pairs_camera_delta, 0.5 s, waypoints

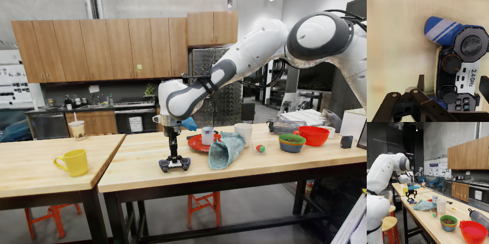R -42 163 765, 5 95 30, 10 29 -95, 76. Camera 421, -5 -96 -28

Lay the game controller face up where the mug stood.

position x=-6 y=-69 z=-23 rotation rx=-1.0 ry=+0.0 rz=-0.1 grip=+1
